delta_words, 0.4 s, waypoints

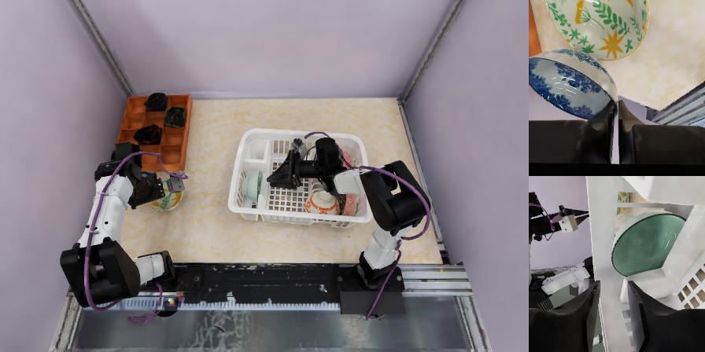R 2 813 438, -97 22 14, 23 97 4, 34. L -406 817 371, -8 98 20, 33 22 -92, 4. Camera 947, -2 87 48, 100 3 0

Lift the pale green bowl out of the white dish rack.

R right 0 tipaway 0 L right 34 up 10 away 1 tipaway 1 cw 6 close 4
